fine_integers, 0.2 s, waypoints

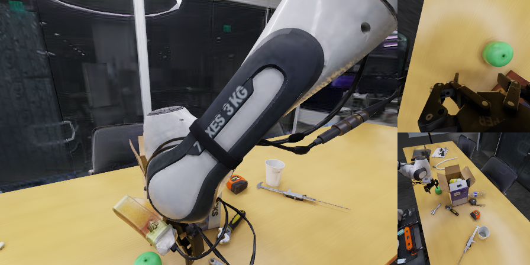R 426 373 113, 0 -1 -100, 89 46 0, 88. Camera 84 459 529, 87 -38 -31, -40 -92 -1
42640,37292,11325,16327,26786,-77,8806

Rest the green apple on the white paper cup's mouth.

45252,41509,10149,13904,27160,-707,8832
